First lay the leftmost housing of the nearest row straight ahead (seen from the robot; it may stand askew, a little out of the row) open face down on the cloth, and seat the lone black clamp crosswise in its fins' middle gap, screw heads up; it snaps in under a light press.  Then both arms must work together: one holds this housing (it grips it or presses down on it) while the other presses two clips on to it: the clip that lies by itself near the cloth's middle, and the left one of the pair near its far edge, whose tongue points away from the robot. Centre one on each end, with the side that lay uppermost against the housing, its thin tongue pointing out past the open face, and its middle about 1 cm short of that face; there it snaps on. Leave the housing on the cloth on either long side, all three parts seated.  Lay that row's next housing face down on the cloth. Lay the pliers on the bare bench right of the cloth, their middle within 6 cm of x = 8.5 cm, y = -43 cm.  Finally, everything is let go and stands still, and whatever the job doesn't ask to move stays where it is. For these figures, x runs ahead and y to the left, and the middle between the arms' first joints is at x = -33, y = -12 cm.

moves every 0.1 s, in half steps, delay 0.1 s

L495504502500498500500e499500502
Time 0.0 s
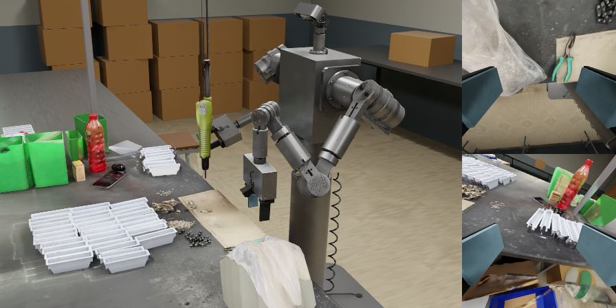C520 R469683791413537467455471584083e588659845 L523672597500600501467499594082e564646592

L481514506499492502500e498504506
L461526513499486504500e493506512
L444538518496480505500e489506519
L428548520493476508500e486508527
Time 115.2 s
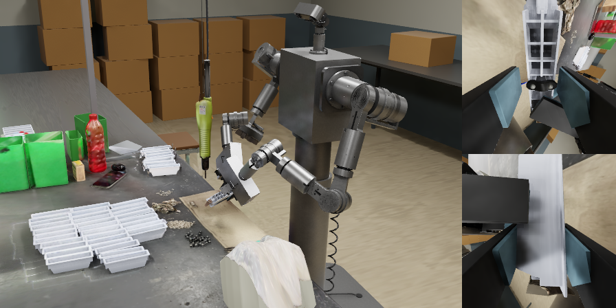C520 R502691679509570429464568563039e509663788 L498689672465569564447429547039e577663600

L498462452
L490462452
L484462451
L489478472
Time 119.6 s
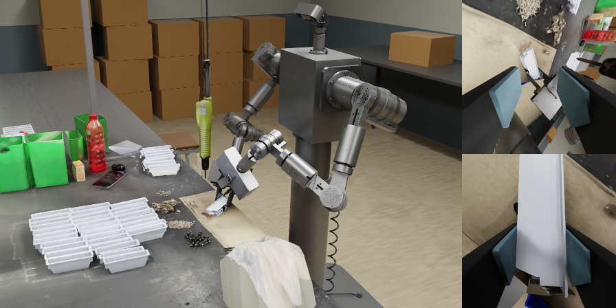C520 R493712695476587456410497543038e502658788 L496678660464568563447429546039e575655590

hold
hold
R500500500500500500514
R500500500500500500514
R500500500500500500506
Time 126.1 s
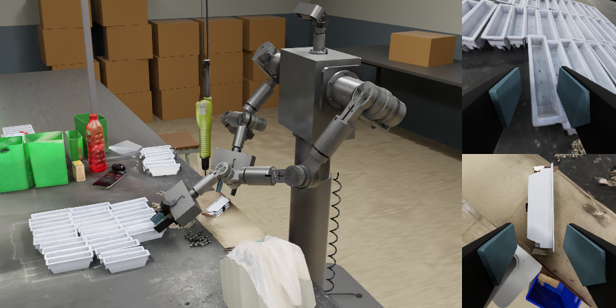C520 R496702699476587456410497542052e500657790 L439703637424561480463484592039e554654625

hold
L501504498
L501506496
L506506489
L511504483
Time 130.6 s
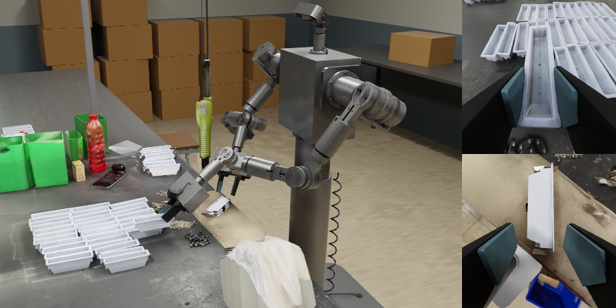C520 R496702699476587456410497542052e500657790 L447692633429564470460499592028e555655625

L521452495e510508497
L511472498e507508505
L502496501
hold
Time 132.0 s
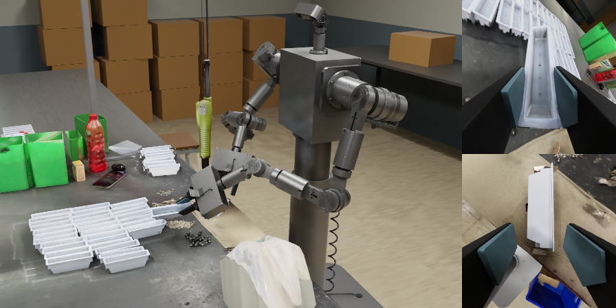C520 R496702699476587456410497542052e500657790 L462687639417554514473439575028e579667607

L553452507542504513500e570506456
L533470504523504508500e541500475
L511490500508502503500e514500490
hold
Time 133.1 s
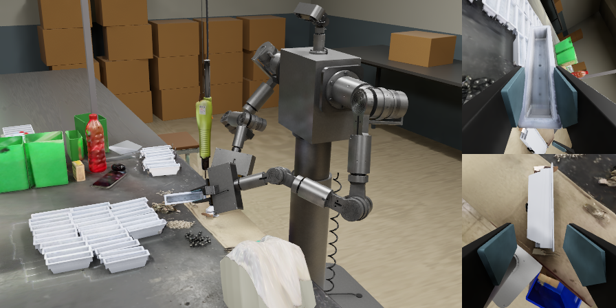C520 R496702699476587456410497542052e500657790 L472679642413538531483417553028e594669599

L524516522526502505500e538512508
L529516526530502507500e544512508
L535516526534502506500e550512510
L544516525537502505500e555512512
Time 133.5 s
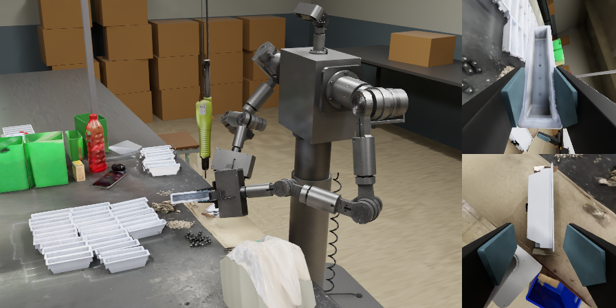C520 R496702699476587456410497542052e500657790 L477680648411525539488406533028e602672600

L550510521538502506500e558508511
L555508518538502508500e559506509
L559506513538502508500e558504511
L562504510537502505500e557500508
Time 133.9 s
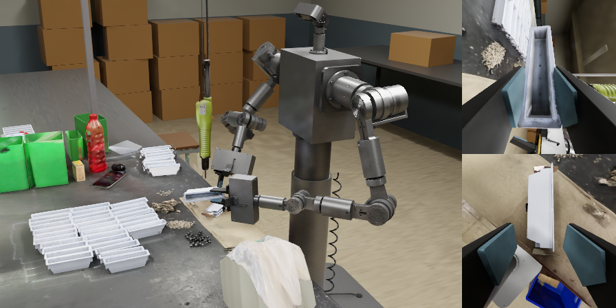C520 R496702699476587456410497542052e500657790 L488681652411506546495400503028e615674603

L563502508533502504500e553500511
L560498505530502505500e548498509
L552496502526502505500e540496508
L545496500522502504500e533496508
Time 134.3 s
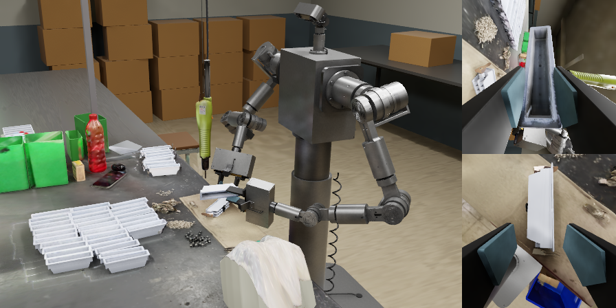C520 R496702699476587456410497542052e500657790 L501680653412490547499402478028e625673605

L532500499516502502500e524498505
L519500501508502501500e514498503
L506500500e506500502
hold
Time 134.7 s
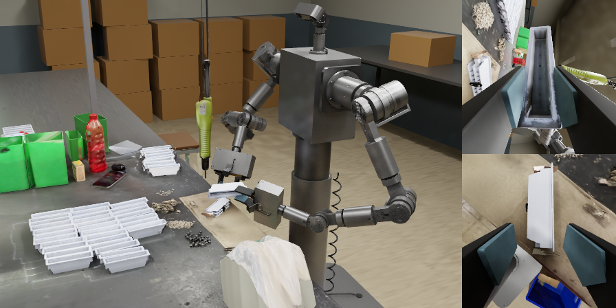C520 R496702699476587456410497542052e500657790 L507680653413484547500405469028e630673606

hold
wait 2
R499500497498502499500e502502501
R497498490494506498500e504504501
R495496483489512496500e507506498
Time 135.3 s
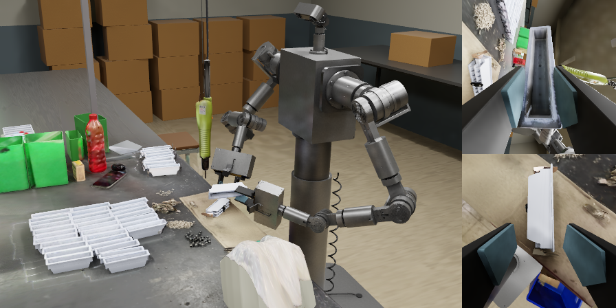C520 R496702699476586455410498544052e501657790 L507680653413484547500405469028e630673606

R492492476484520496500e513510499
R490488469481524495500e517512495
R492484463474528490500e520514499
R489484462470530489500e523516500
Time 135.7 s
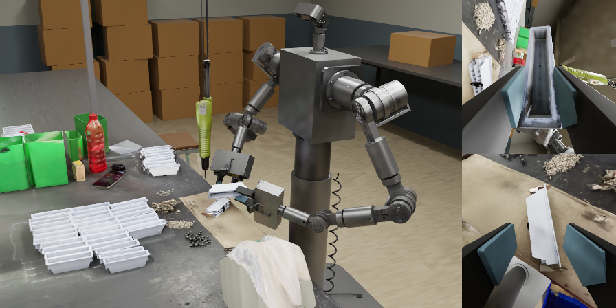C520 R494699693471581448419508558052e503659790 L507680653413484547500405469028e630673606

R489480460468532488500e527518497
R489476460467534486500e529518496
R490476458463532484500e531518497
R493474461461532484500e532518499
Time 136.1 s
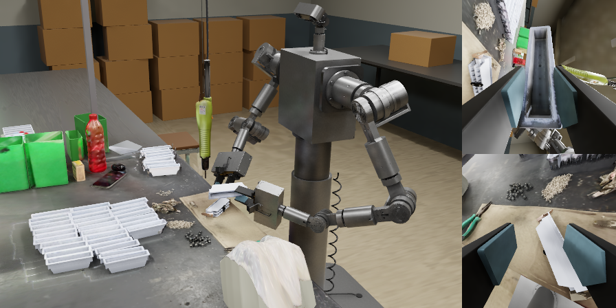C520 R491694684464569437438533571052e509663789 L507680653413484547500405469028e630673606

R496472464462530482500e535518498
R498472465462528482500e536516496
R501472468463526480500e537516497
R507472470463520480500e537516499
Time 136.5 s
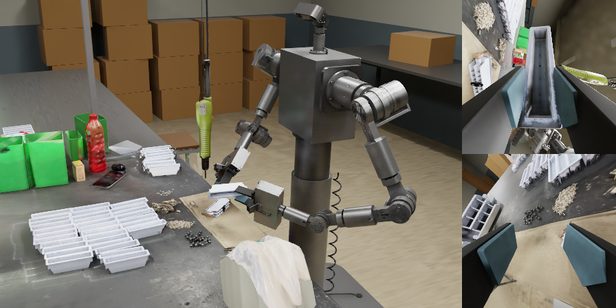C520 R490688676457553427461562568052e516667789 L507680653413484547500405469028e630673606

R510476474463518480500e536514501
R513478477466516481500e534512500
R517480478470512483500e533510497
R518482479473510481500e530510498
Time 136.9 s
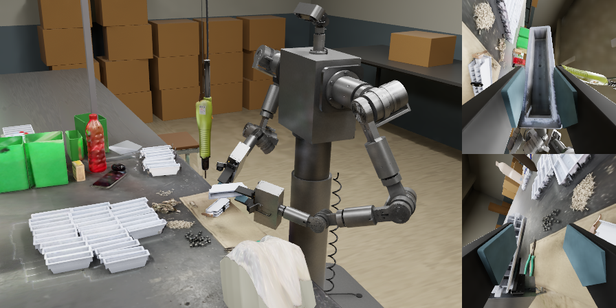C520 R493682670454539420480583552052e524670789 L507680653413484547500405469028e630673606

R519486484475508482500e529508498
R518488485478504485500e525508501
R517492489483504487500e522506499
R516494491487502489500e518504498
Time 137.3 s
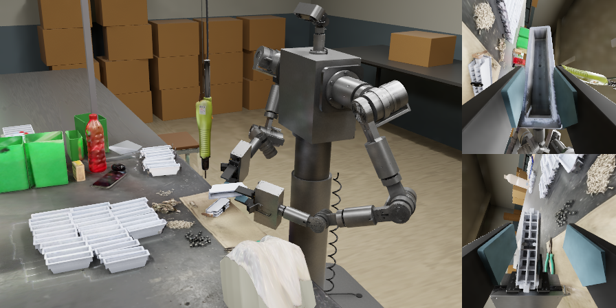C520 R496679666454530417494593536052e530671788 L507680653413484547500405469028e630673606

R514494492490500492500e513502500
R505498498495502496500e506502500
Re503500499
hold
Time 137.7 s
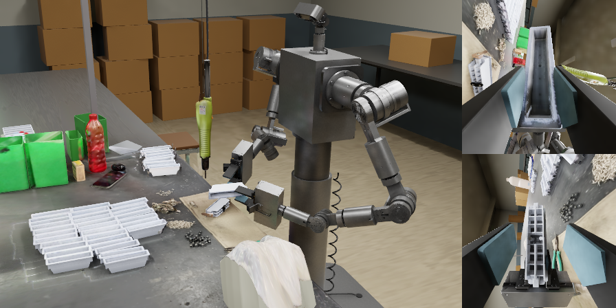C520 R498678665454527415499595531052e532671788 L507680653413484547500405469028e630673606

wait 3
R498502482e489492483
R490506452500502504500e472476455
R485502448500502506500e471472451
R490498475e486486475
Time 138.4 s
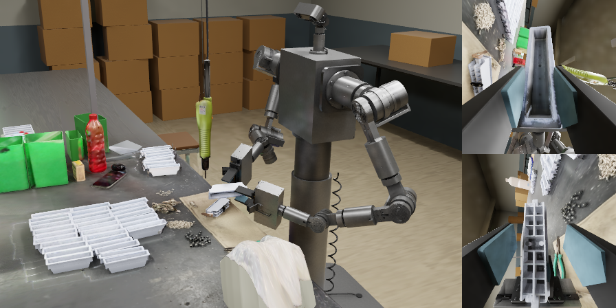C520 R497679659453527416499595531052e529669783 L507680653413484547500405469028e630673606

R497498497
hold
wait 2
R501500498500500500494
R500500500500500500494
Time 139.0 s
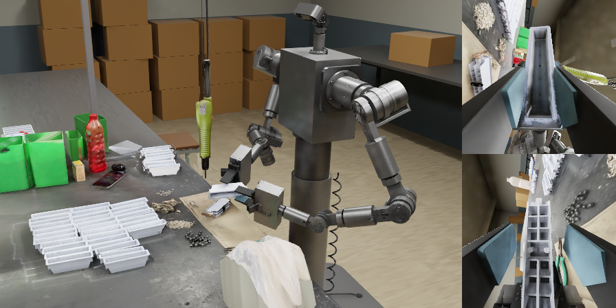C520 R496679657452526416498595531051e528668781 L507680653413484547500405469028e630673606

R500500500500500500489
R500500500500500500489
R500500500500500500489
R500500500500500500489
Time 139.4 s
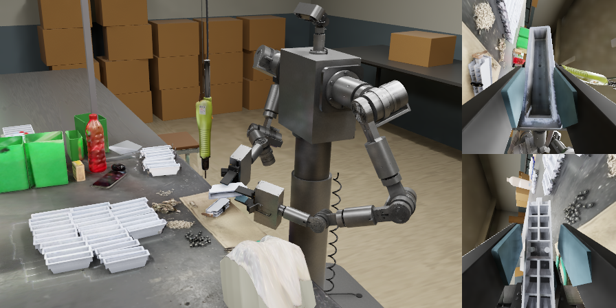C520 R496679657453526416498595531037e528668781 L507680653413484547500405469028e630673606

R500500500500500500489
R500500500500500500489
R500500500500500500489
R500500500500500500489
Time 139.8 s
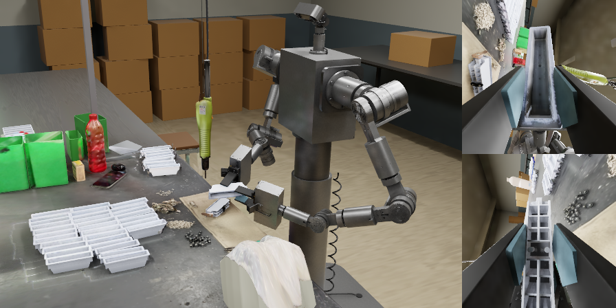C520 R496679657452526416498595531026e528668781 L507680653413484547500405469028e630673606

R500500500500500500494
R500500500500500500494
R500500500500500500494
R500500500500500500504
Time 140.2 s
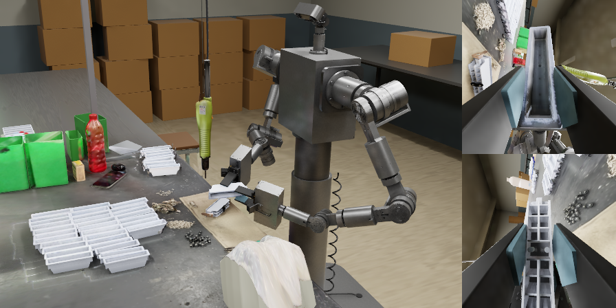C520 R496679657452526416498595531026e528668781 L507680653413484547500405469028e630673606

hold
hold
L500500500500500500514
L500500500500500500512
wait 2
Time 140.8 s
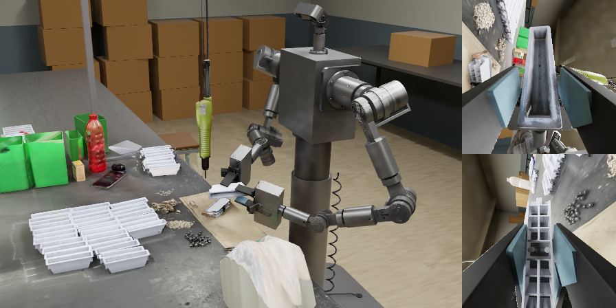C520 R496679657452526416498595531026e528668781 L507680653413484547500405469040e630673605

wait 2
L504502489
L508506477
L510508474
L511508476
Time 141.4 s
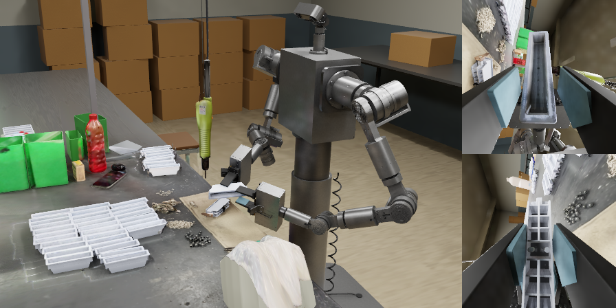C520 R496679657452526416498595531026e528668781 L508680650413484547501405469040e631672603

L509490471
L508470462
L506462462
L505462463
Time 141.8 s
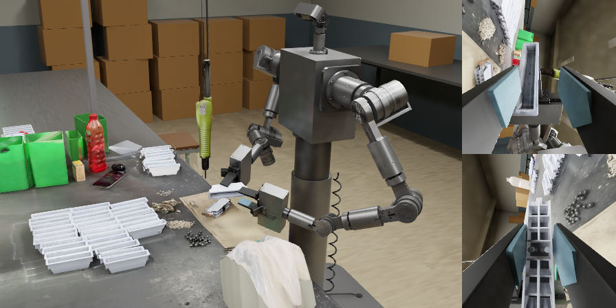C520 R496679657452526416498595531026e528668781 L510677643413484547501405469040e633669598

L507462464
L507462464
L503480480
L501498496
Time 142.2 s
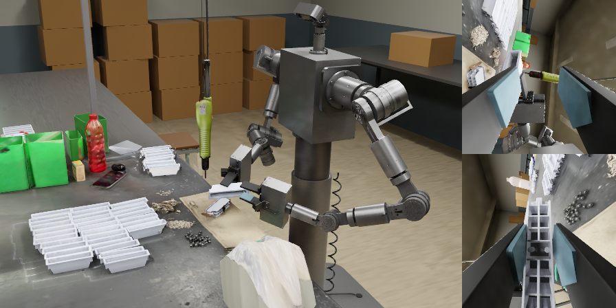C520 R496679657452526416498595531026e528668781 L511669635413484547501405469040e635664592

hold
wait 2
R501500498e499498497
R502500494505498504500e495496496
R503502491510494508500e488492493
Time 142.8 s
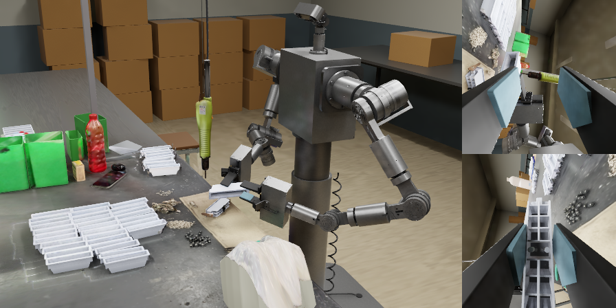C520 R496679657453526416497595532026e527667780 L511668635413484547501405469040e635664591

R507502488511490510500e480490490
R509502486514486514500e474486490
R511504483517484517500e471482487
R511506481520482520500e466478483
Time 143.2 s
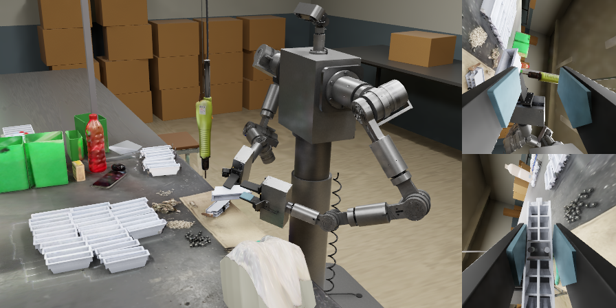C520 R499679654458531415485590540026e523664778 L511668635413484547501405469040e635664591

R513510483524480522500e464474482
R514514486527476525500e462470482
R514518490528474528500e460468481
R511522493528474528500e460464481
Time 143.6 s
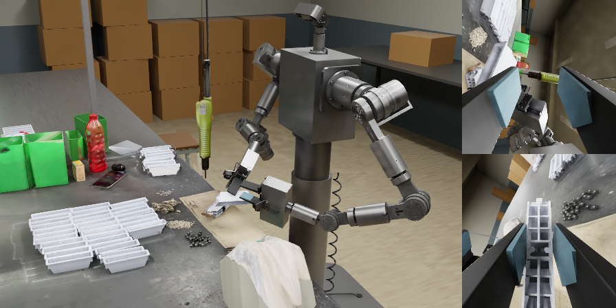C520 R502683651466541415462576552026e515659774 L511668635413484547501405469040e635664591

R510526497531472526500e463462480
R507530505532472529500e465460480
R505532510532472529500e465458480
R501534515533472527500e466458481
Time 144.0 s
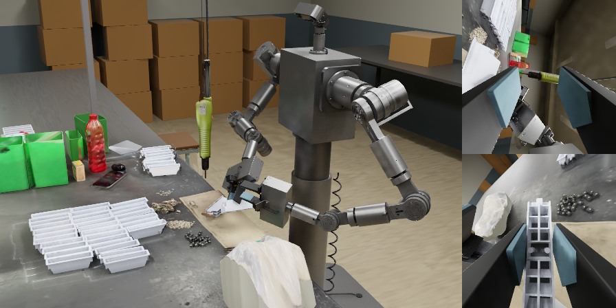C520 R504689651474555420435552556026e507650770 L511668635413484547501405469040e635664591

R495532519531472526500e470458484
R491530524531474526500e473460486
R488530527530476524500e477460487
R488526527527476519500e478464490
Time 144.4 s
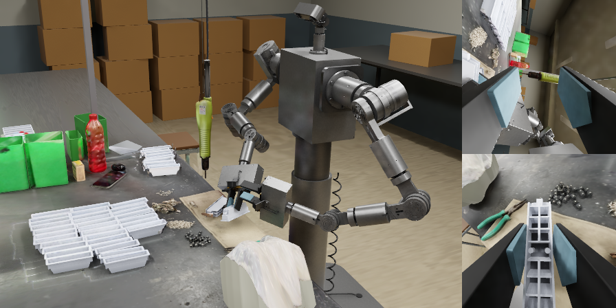C520 R503697656478569431416523550026e501642767 L511668635413484547501405469040e635664591

R486522527523480517500e482468491
R487520525519484513500e486472493
R488516521515488510500e488476493
R487510517512492509500e493482495
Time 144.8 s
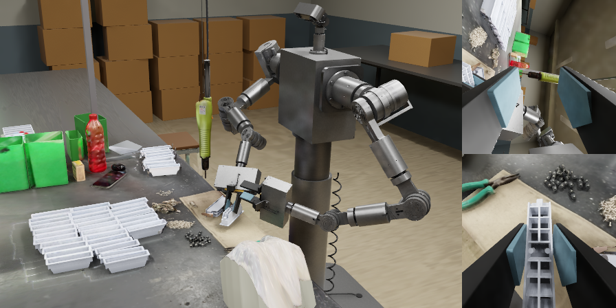C520 R501702662479577440408506539026e497635765 L511668635413484547501405469040e635664591

R492504510507494505500e496490499
R497502503e498496499
hold
hold
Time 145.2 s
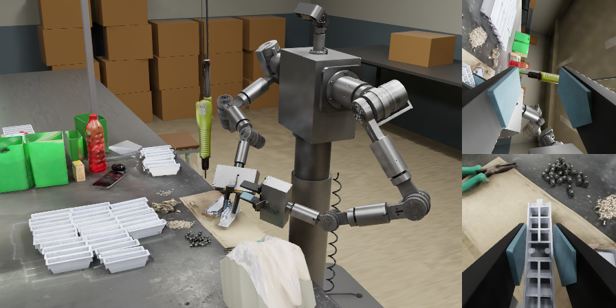C520 R500703664479579442407501536026e496633764 L511668635413484547501405469040e635664591

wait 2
R500502500 L500500500500500500495
R500504500 L500500500500500500495
R500504500e512526507 L500500500500500500495
R500504500e516532508
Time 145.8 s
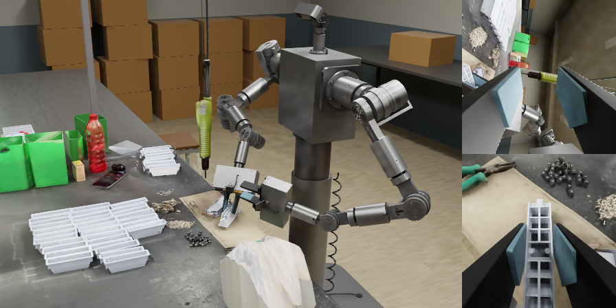C520 R500704664479579443407501536026e496634764 L511668635413484547501405469036e635664591

R504506501
R500506500
R500506500
R500506500e513520505
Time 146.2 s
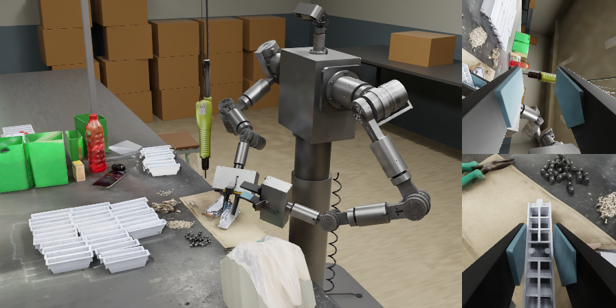C520 R499705664479579443407501536026e498638766 L511668635413484547501405469034e635664591

R500506500e515524506
R504506501
R502504501
R500504500
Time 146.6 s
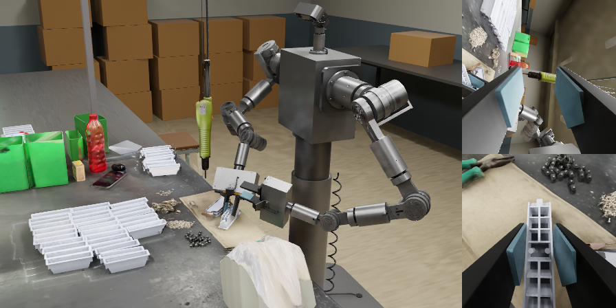C520 R500706664479579443407501536026e500641766 L511668635413484547501405469034e635664591

R500506500
R500506500
hold
R500504500e510514502
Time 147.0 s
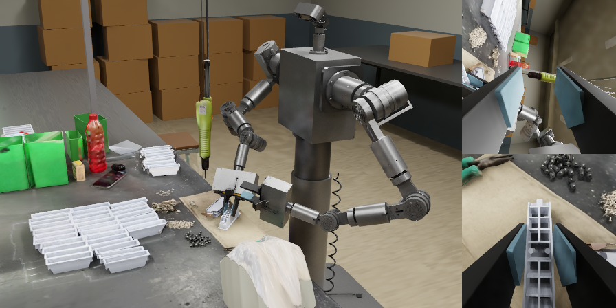C520 R499707664479579443407501536026e500641766 L511668635413484547501405469034e635664591

R500506500e512514502
R500500500
R500500500
hold
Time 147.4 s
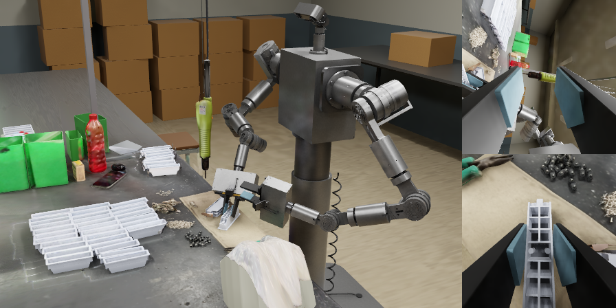C520 R499707664479579442407501536026e501643767 L511668635413484547501405469034e635664591

hold
R500498500
hold
R500496500
hold
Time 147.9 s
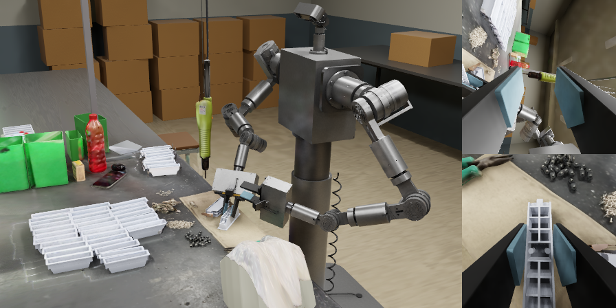C520 R499707664479579443407501536026e501643767 L511668635413484547501405469034e635664591

hold
hold
hold
R500500500500500500517
R500500500500500500517
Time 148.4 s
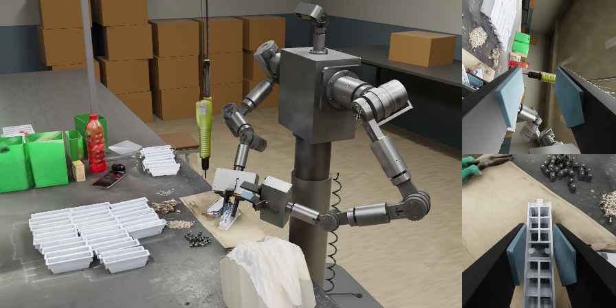C520 R499707664479579443407501536031e501643767 L511668635413484547501405469034e635664591

R500500500500500500507
hold
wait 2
R502476507
R505452515
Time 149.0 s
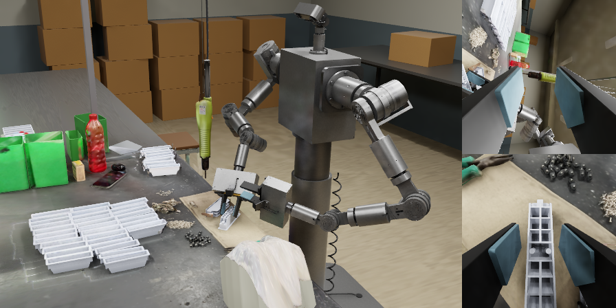C520 R500706664479579443407501536042e501642767 L511668635413484547501405469034e635664591

R508444512
R507446509
R509444503497500503500
R511444500e502502501
